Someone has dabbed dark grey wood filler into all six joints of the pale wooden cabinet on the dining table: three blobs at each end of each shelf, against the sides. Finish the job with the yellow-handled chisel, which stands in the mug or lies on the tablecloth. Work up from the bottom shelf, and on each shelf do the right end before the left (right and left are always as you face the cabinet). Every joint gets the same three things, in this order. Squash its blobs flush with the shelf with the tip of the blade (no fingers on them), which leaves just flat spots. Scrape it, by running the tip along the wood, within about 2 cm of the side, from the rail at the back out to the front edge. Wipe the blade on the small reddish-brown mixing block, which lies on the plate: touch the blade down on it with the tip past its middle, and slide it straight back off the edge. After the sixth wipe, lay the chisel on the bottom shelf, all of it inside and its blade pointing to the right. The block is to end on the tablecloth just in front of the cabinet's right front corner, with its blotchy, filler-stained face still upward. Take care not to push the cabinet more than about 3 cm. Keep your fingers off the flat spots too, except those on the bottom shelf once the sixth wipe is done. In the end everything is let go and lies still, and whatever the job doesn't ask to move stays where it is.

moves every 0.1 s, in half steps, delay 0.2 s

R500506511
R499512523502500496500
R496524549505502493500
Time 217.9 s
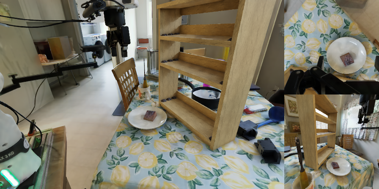C526 R475531395500599487443511582084e373452341

R494536573506502489500
R494538576507504490500
R492542583507504490494
R494542585507504490494
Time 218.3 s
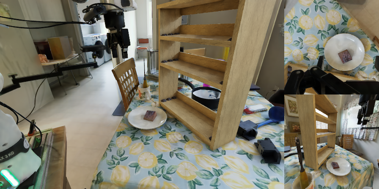C526 R475533399503599488443512582084e373452342

R495544589509506489495
R496534569509504492500
R496536569507504490500
R497536573507504490500
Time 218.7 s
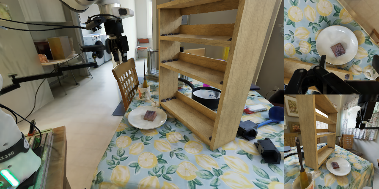C526 R474540413509599491445512582077e375452344

R498540583509506489500
R497532565506504492500
R499536566505504490500
R503536571505504487500
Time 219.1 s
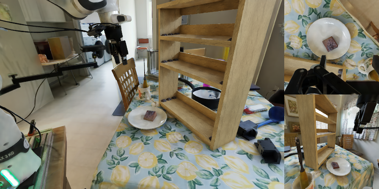C526 R473544422513599495446511584077e377452346

R502542582506504486500
R500534565503504489500
R501538567503504489494
R505538571506504486494
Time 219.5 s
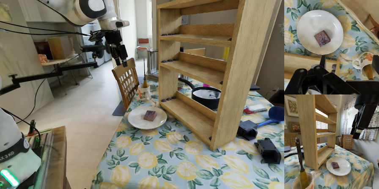C526 R472550434518598498448511585077e381453350

R506540584509504483495
R504532567506504489500
R506538568509504486500
R512538573511504482500
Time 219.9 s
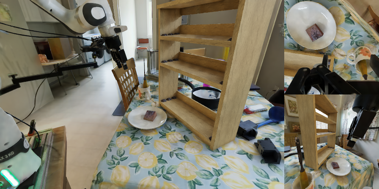C526 R472555443524597501450512586070e385453353

R516544583514506477500
R516552588517506474500
R516558591520506471500
R515550576517506477500
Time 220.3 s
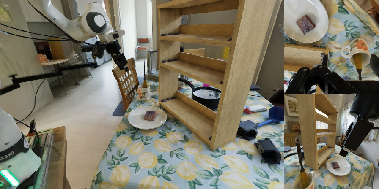C526 R473561453534594505453512587070e391455358

R520550572520506474493
R528548572521508470493
R535548571524508464495
R538552571526508463500
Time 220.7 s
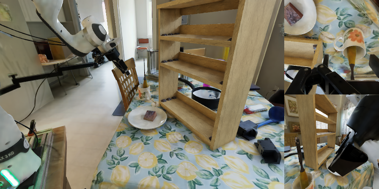C526 R474569462546588511456512589068e397457363

R540550567527508464500
R541548563527508464500
R543542556524508464500
R543534550523510466500
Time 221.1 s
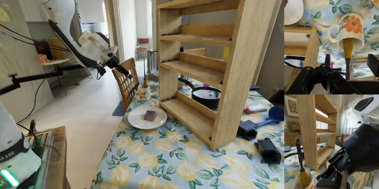C526 R478577471564574520462509592063e404462370

R535522541518508472500
R532516535517506474500
R530512530514504477500
R529510525512504478500
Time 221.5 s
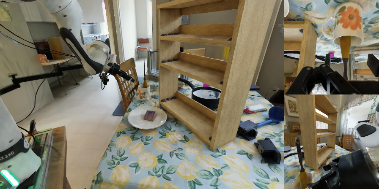C526 R482583476575562524466505594063e408467377

R526510522512504481500
R523508519509504483500
R522508518508502485500
R522506518508502485500
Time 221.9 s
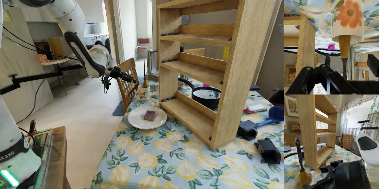C526 R485585478581553526469502595063e410470381

R522506518509502483500
R518504516506502486500
R514502515505500490500
R511500515503500494500
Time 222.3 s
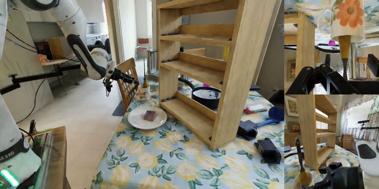C526 R487587479584547526470501595063e411472383

R511496512
R511494509
R511496509
R508498509
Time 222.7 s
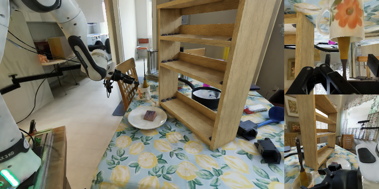C526 R487587480585546526470500596063e411473385

R505500506
R501502504
hold
hold
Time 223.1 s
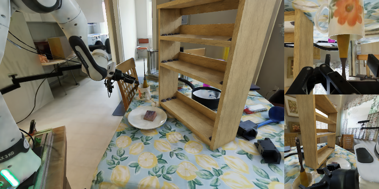C526 R488587481586544527470500595063e411473385

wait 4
R511500500
R524504505
R548512511
R564522517
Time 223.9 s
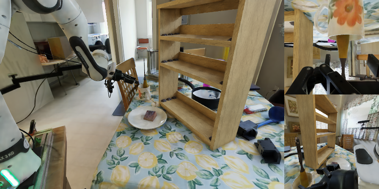C526 R489587481586544527470500595063e411474386

R570532520
R568538521
R560540524497498506500
R550538525497496506500
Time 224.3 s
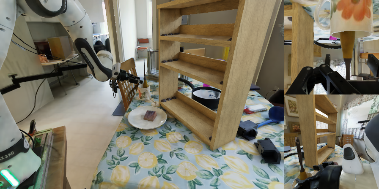C526 R497588482587542526472500596063e414477388

R533528521497496506500
R518520516497496506500
R508512512497496506460
R501506510497494506460
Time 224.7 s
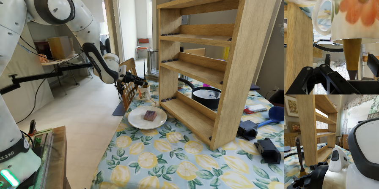C526 R504592484587541525472500596063e418482390

R500504506497494506460
R500504506497496506460
R501504501497496506460
R500502500498498504469
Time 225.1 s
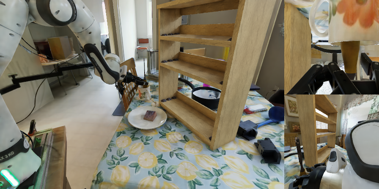C526 R504593485587542526472500596041e419483391

R499504499500500503474
R499504499499500501474
R496504498500500500474
R496504498
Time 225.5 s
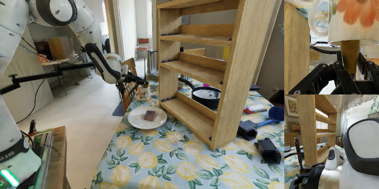C526 R505593486586544527470500595027e420483390

R496502498
R496502498
R496502498
R494492500
R492480500
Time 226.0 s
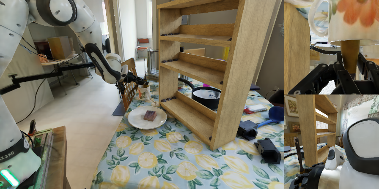C526 R505593486586544527470500595027e420483390

R489454500
R484430501
R486396497
R489370491
R492354486
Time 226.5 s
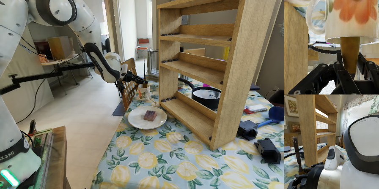C526 R504592487585544528469500595027e420483390

R494348481
R494358479
R492368477
R491406478
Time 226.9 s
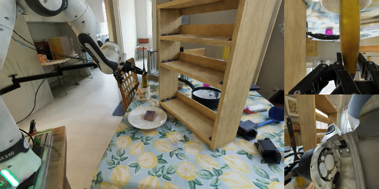C526 R504573489585544528469500595027e415475384

R491442478
R491468481
R492482483
R494484484
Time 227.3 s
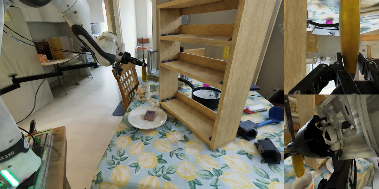C526 R504561488586543528469500595027e412470380

R495480486
R496478487
R498480489
R499486493
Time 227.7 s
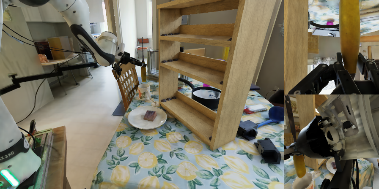C526 R503561487585544527469500595027e411469379

R499496496
hold
R503506500
R503506503
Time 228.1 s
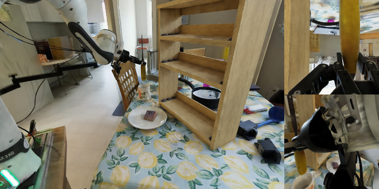C526 R502559486586544527470500595027e410468378

R504504504
R504502504
R504502504
R504502504
R504502504
R504502504
R503502506
R503502506
R501502507
R498504504498500504490
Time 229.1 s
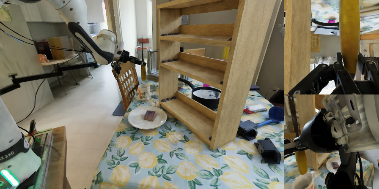C526 R503559485586544527470500595027e410468378

R494504500498500510490
R485508492493500522490
R478510482490500531490
R471510472487498539490
R466506463484496545490
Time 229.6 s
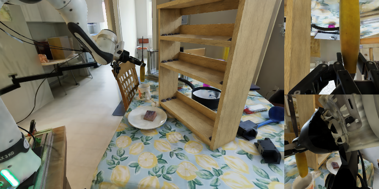C526 R501561485583550525471500596027e410468377

R461504452482494546490
R454506444480492546490
R448514431478488544490
R444520424475484544490
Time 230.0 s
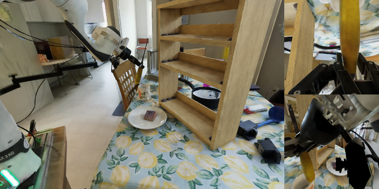C526 R498564482568570522470499596027e411467374

R444524413474478543490
R445526404473474541490
R446530394470470536490
R445532384467466533490
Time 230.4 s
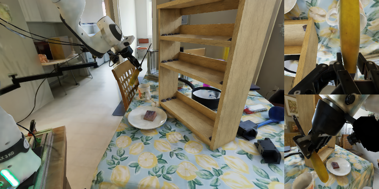C526 R494566476550585518464501593027e411465370

R444534380469464528490
R446532379469462526490
R453522402475470517490
R455522400475468515490
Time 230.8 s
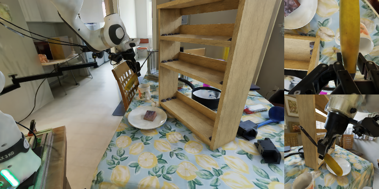C526 R490572462530594515447503585027e410462364

R452524397474466516490
R454518412477472513490
R456520405477470513490
R456522399477466516490
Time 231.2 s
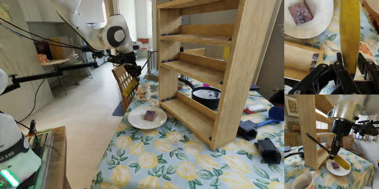C526 R488575453521597511435506575027e408461361

R458518410478472515490
R457520403478468515490
R456520399477466516490
R457516412478472515490
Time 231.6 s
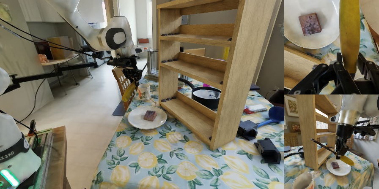C526 R486579442514599507423507564027e407460359

R457518406477470513490
R456520399477466513490
R458518410478470512490
R460520401478470512490
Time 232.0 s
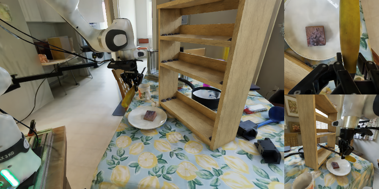C526 R484583431507600500413506548027e407459358

R463524395477466513490
R465520402477470510490
R469524395476468509490
R472526390474466507490
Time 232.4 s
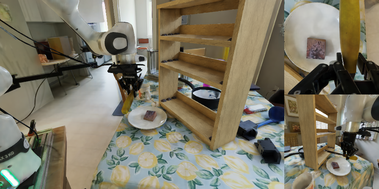C526 R482587422503600495406505535027e406459356

R473522394476468506490
R475524390474468505490
R477526386474466505490
R478526393476468503490
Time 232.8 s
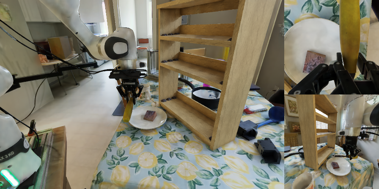C526 R481592410500599487401502517027e407459355

R481528390476466500490
R483532390477464499490
R486532396479466498490
R487536395480466499490
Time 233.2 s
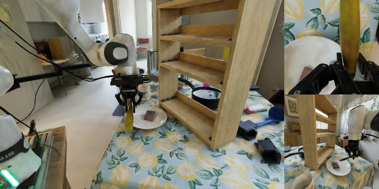C526 R481598398501598478400501500027e408459354

R487540395482464498490
R489540399482466498490
R488550405483466499490
R488556413484470501490
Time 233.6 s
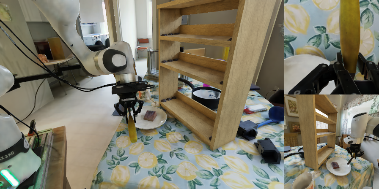C526 R482603384507595471402502483027e409459352

R488556424487472501490
R487544444490480501490
R485542463494488500490
R487540477496494498490
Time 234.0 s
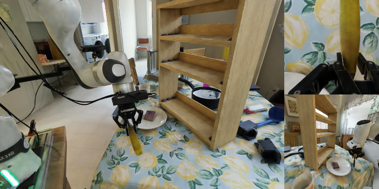C526 R482610373512593466405500468026e412460351

R485538484
R486536485
R488532487496500498490
R491524490
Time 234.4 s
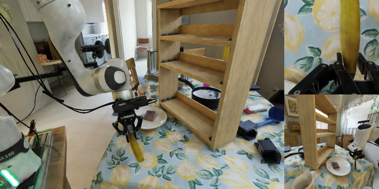C526 R482616370513593466407500463026e416462350

R493522493
R496520496
R496522496
R494520497
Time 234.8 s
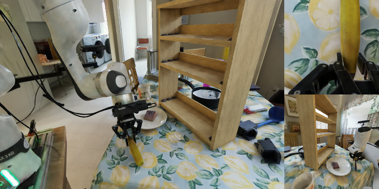C526 R481619369513593465407499463026e419464350

R493516495
R493510495
R493506495
R493506495
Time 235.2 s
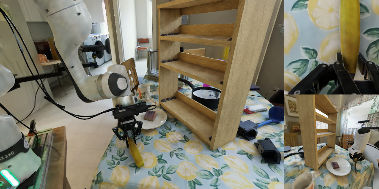C526 R481621369513593465407499463026e421465350

R493506495
R493504495
R493504495
R493502495
